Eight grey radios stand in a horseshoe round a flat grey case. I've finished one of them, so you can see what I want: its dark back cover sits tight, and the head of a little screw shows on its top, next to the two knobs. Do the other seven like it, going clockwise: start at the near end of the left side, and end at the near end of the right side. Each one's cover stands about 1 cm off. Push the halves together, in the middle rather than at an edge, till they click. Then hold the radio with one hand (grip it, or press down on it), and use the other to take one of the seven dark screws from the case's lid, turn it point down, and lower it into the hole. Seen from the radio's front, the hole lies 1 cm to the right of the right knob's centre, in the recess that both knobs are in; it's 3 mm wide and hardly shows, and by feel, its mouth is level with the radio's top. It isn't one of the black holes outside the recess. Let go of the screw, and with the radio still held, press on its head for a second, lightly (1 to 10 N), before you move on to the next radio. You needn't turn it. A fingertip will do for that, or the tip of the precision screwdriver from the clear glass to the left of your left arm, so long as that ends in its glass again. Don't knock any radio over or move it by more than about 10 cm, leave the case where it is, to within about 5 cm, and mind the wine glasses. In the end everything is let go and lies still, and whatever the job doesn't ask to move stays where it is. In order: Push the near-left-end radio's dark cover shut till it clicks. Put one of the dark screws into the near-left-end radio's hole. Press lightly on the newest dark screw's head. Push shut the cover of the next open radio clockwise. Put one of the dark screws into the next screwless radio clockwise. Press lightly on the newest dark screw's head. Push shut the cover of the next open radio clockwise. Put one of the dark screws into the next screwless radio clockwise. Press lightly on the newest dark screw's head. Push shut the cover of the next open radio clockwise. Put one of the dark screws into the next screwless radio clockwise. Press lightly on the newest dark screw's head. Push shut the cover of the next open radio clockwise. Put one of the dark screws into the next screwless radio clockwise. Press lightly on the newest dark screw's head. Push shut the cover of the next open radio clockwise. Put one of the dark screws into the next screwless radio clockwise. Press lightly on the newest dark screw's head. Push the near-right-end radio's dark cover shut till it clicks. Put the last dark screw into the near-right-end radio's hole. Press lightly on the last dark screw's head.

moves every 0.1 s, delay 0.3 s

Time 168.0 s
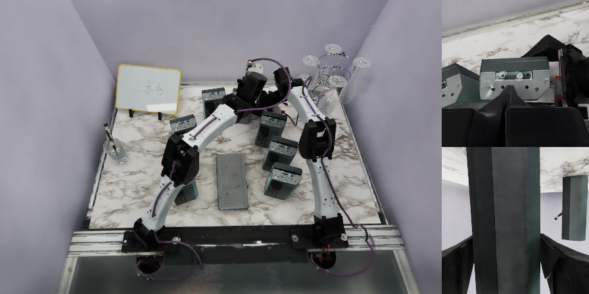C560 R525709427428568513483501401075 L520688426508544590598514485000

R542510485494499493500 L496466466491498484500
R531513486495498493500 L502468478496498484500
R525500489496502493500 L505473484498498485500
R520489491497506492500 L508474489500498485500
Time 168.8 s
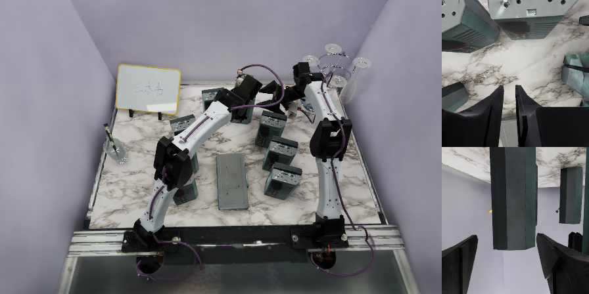C560 R540698425428568517480502402075 L510695405503573569598511484017

R529491492499511486508 L511476486499497485500
R526501495498509487500 L514473493502497485500
R523506489497507492500 L513479490500497485500
R521510482496504498500 L513484485497496486500
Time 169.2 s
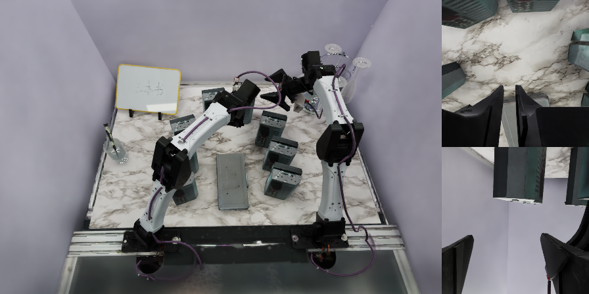C560 R543681423432568527472510405086 L507701397501581559598510484017

R520515482495503500500 L514483487498496486500
R518509481498502503500 L515486485496496486500
R515508480499500504500 L515490482495496486500
R511514481498500504500 L516488485497496486500
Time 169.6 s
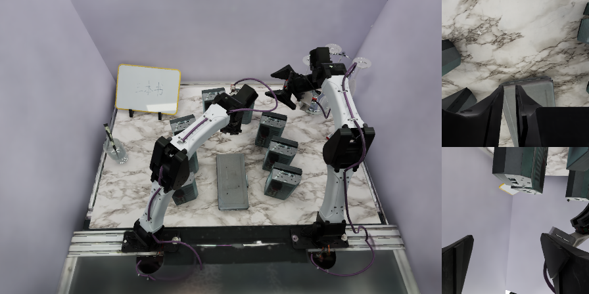C560 R546674418433567532468513406086 L504706388498588547598510485017

R510519478498499504500 L516490483495495486500
R510524475498499504500 L518491482495495486500
R510528480497499502500 L520488488497496486500
R512532478497499500500 L518491486495495487500
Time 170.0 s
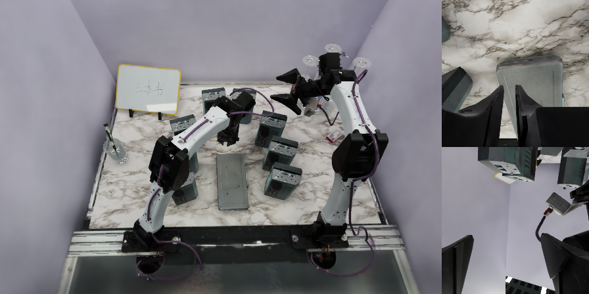C560 R549669411428561532468512406086 L501713378495595532599509487017

R512537477497499499500 L518492488494494487500
R511540480496499498500 L518492493497495487500
R510542481495500495500 L516493495496494488500
R509540486496500493500 L517492500497494488500
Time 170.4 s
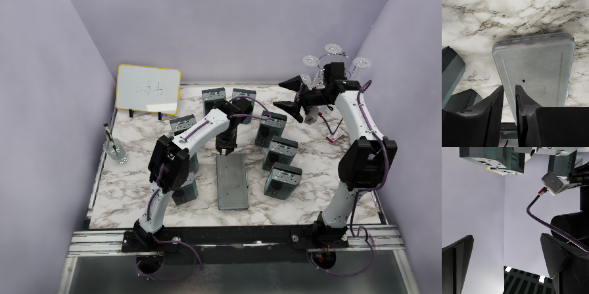C560 R550671402423556531468509406086 L499717369494598518599508489017

R508543484495500492500 L517492502498494488500
R509540488495500492500 L517493507500494488500
R508538495495500493500 L518497511502495490500
R508538500494500493500 L519500514504496491500
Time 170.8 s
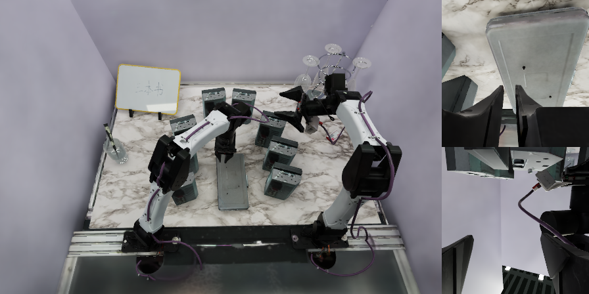C560 R551675396422556529469507405086 L499719362495600506599506491017

R507540501493501493500 L520503515505497492500
R507543501491501493500 L521506515505497492500
R507543501491501493500 L521505516505497492500
R506544501491501493500 L521505515505497492500
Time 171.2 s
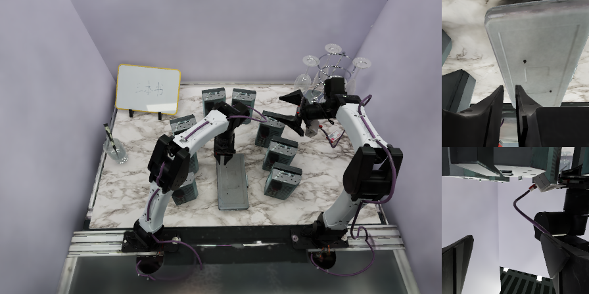C560 R551677394422556529470507405086 L498719359495600501600505492017

R506546502490500493500 L522504516505497492500
R505547502489500493500 L522504516506497492500
R505549502489500493500 L522504516506497492500
R505548502489500493500 L522503516506497492500
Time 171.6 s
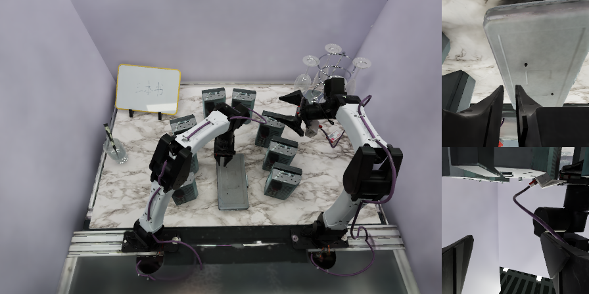C560 R551677394422556529470507405086 L498721359494600499600506492017

R504547501489500493500 L521503517506497492500
R505546501490500493500 L521502517506497492500
R505545501490500493500 L522501517506497492500
R505545501490500493500 L522499517507497491500
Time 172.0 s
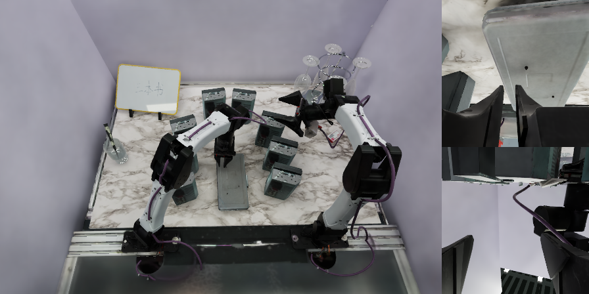C560 R551679394422556528470506405086 L498723359493600497599507492017

R505544500490500493500 L522498517507497491500
R505544500490500493500 L523497518508497491500
R505544500490500493500 L522497518508497490500
R505541500490500494500 L522497518508498491500
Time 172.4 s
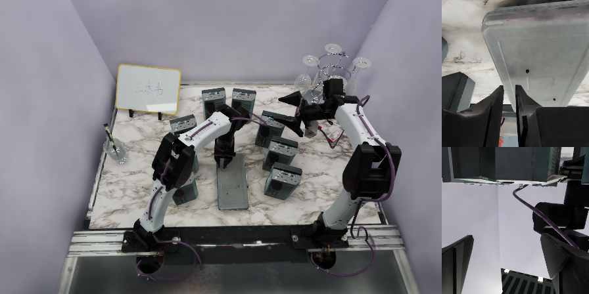C560 R551679394422556528470506405086 L497724358492600496599508492017

R504532498492500495500 L519497516507499492500
R503517497495500496500 L516497514506499493500
R501504498 L510499509504500496500
R500498499 L505501504
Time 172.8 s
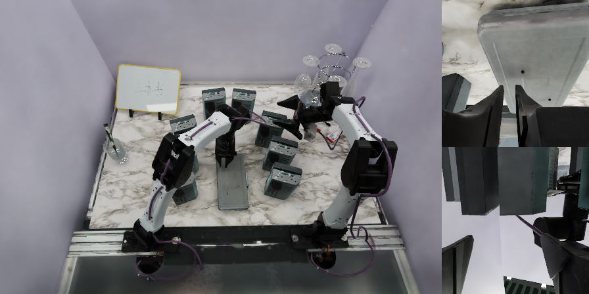C560 R552688395424561524471501404086 L500724359495600497600505494017

R500496500 L502501501
R500495501
R500495501
R499495501
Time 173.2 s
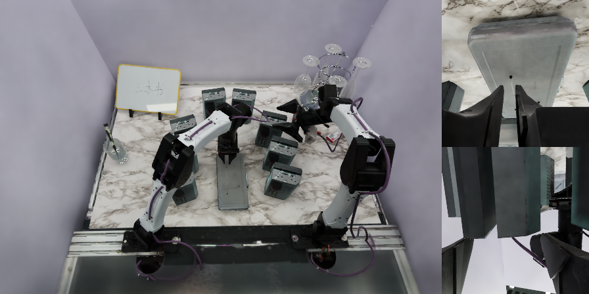C560 R552691394426564521471498404086 L503723363500600502600500495017

R499495502
R499495501
R500495502
R500495502
R500495502
R499496501
R499497501
R499498500
R500498500
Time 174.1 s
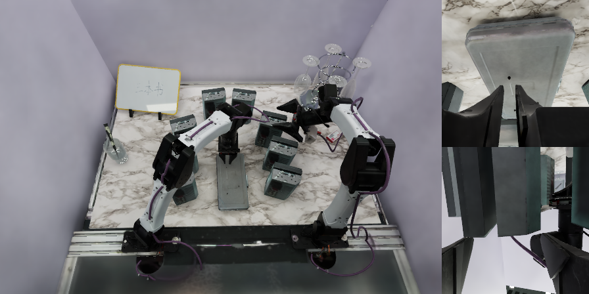C560 R552691394426564522471499404086 L503724363500600502600500495017

R500498500
R500498500
R499498500
R499498500
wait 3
R501502501502500501500
R501506502503500500500
R501510502
R500515500
R500518497
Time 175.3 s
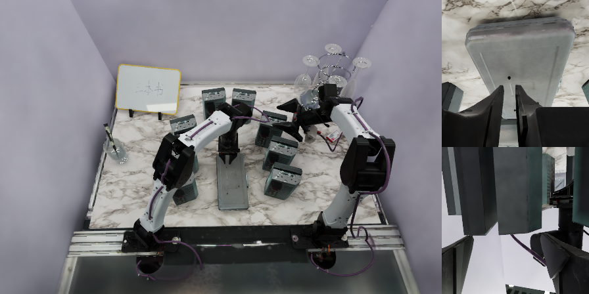C560 R552690394426563522471500404086 L503724363500600502600500495017

R500519497
R500520497
R500521497
R500526497
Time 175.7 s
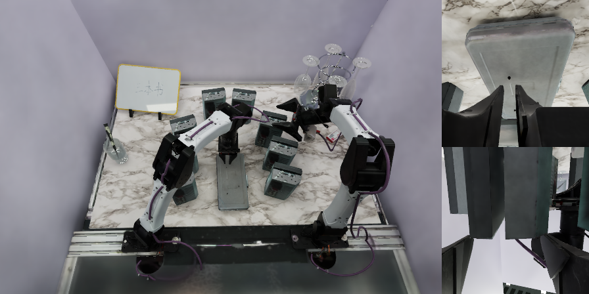C560 R552692395426562524471503404086 L503724363500600502600500495017

R500531497
R500537498497500500500 L499503501
R500541498497500500500 L498505501
R500537499496500500500 L498505501
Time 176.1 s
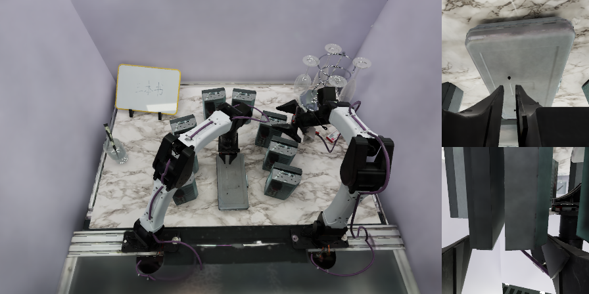C560 R552694395426562525471504404086 L503724363500600502600500495017

R500537499496500500500 L497507500
R500535499496500500500 L496508500
R500535497496500500500 L496509500
R500535496495500500500 L496510500
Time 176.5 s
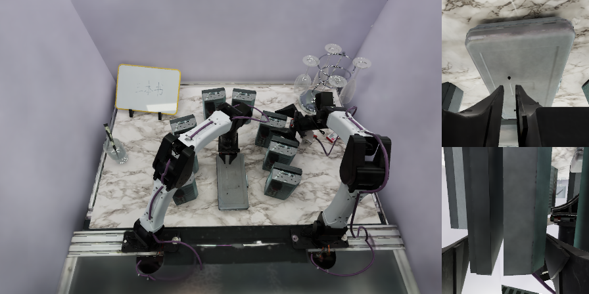C560 R552700395426562525471504404086 L503724363500600502600500495017

R500532496495500500500 L497509501
R500530496495500500500 L497508502
R500528495495500500500 L497508502
R500529494494500500500 L496508501
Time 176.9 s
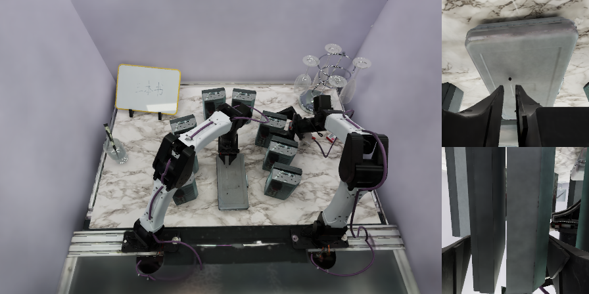C560 R552704395426562526471505404086 L503725362499600501600501495017

R500530492493500500500 L496507501
R500528492493500500500 L496506501
R500525492493500500500 L497505502
R500523493494500500500 L497505502
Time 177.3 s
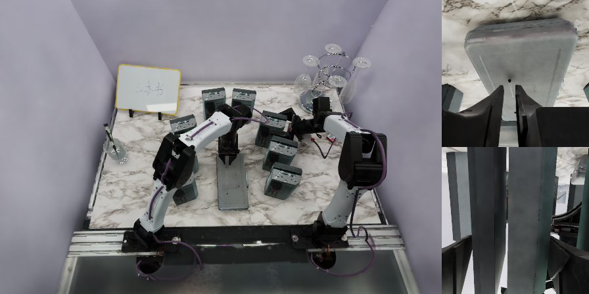C560 R552707396426562526471505404086 L503725362500600502600500495017

R500521494494500500500 L497505501
R500521494494500500500 L498503501
R500521493494500500500
R500519494494500500500
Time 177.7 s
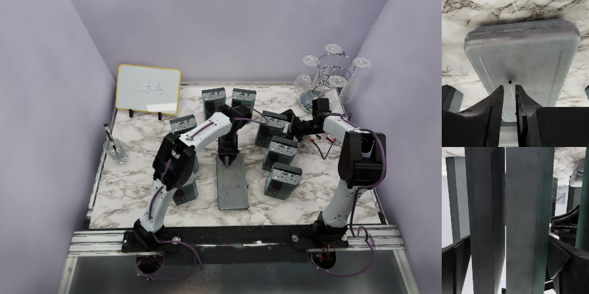C560 R552708395426562526471505404086 L503726362499600501600501494017

R501513495496500500500
R501504499
hold
hold
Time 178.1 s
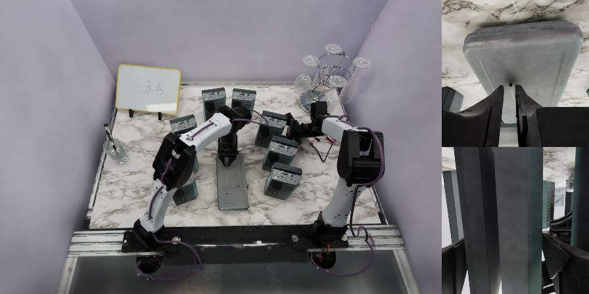C560 R552713394426563522471500404086 L503727362499600501600501494017

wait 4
R501500500500500500462 L502500499501500500494
R501501500500500500462 L503501499501500500494
R500501500500500500473 L503502498500500500495
R501501501501500500490 L503503498
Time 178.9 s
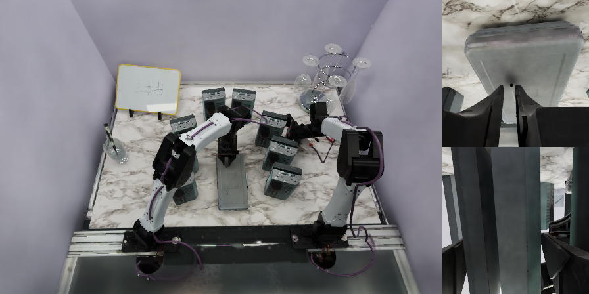C560 R552714394426563522471499404081 L503727362499600501600501494017

R501501501501500500490 L502505498
R501501501501500500490 L502506498
L502508498
L501510497
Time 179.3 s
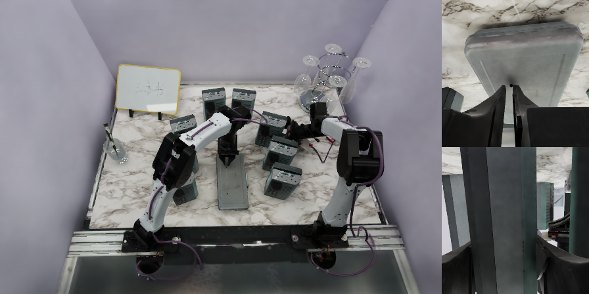C560 R552714393425563522471499404059 L503727363500600502600500494012

L501509497
L501507497
L502505498
L502504498
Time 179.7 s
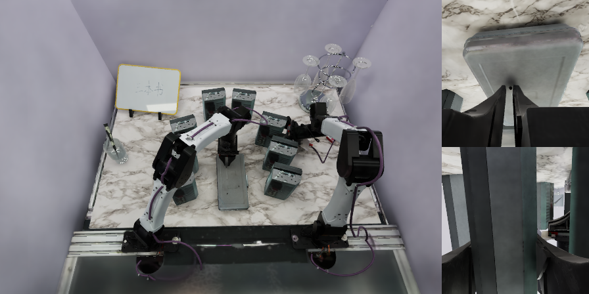C560 R552714393425563522471499404059 L503728363500600502600500494012

L502504498
L502504498
L501504498
L501504498
L500504498
L500503498
L500502498
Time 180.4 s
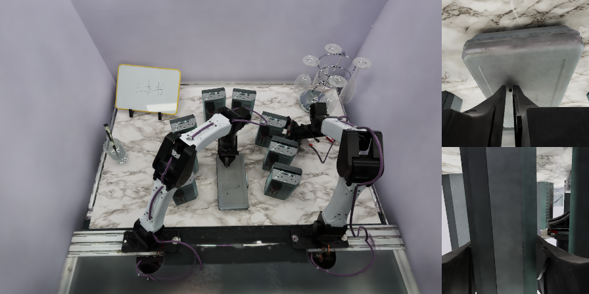C560 R552714393425562522471499404059 L503729363500600502600500494012

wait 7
L500495498500500500506
L500488497500500500506
L500489497500500500505
L501489498
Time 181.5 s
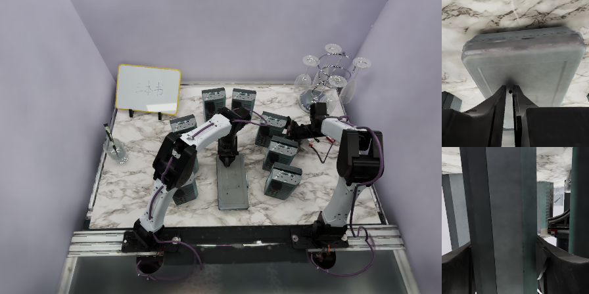C560 R552714393425562522471499404059 L503729363500600502600500495012

L501489499
L501489499
L501489500
L501489500
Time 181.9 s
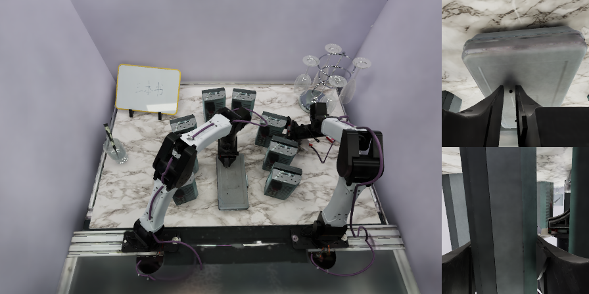C560 R552714393425562522471499404059 L503729362499600502600501495017

L501489500
L502490501
L502491502
L502493502
L501495501
L501496501
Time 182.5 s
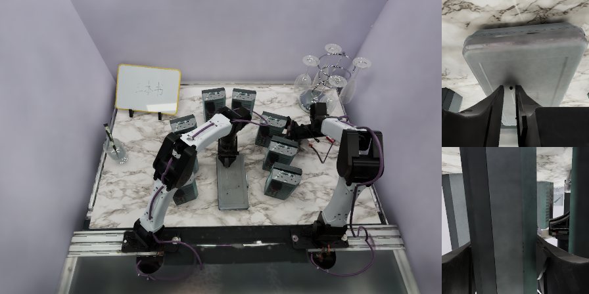C560 R552714393425562522471499404059 L503728362499600501600501495017

L501496501
L500497501
L500497501
L501497501
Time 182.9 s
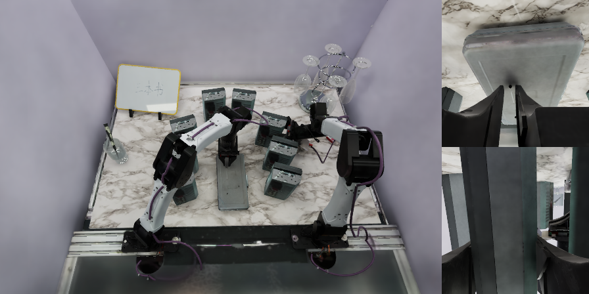C560 R552714393425562522471499404059 L503727362499600501600501495017

L500497501
hold
hold
hold
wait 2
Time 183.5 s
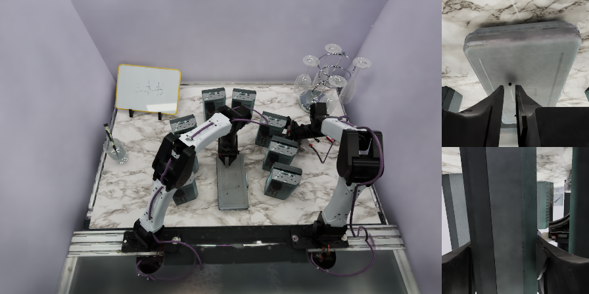C560 R552714393425562522471499404059 L503726362500600502600501495017

L499503499500500500495
L499504500500500500495
L499505499499500500495
L499507499
L499508499
L499509499
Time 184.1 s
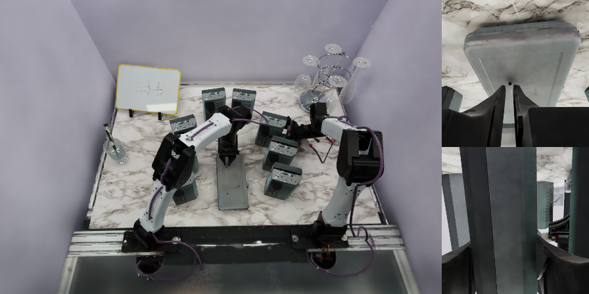C560 R552714393425562522471499404059 L503726362500600502600500495013

L499511500
L499513500
L499512501
L499511501
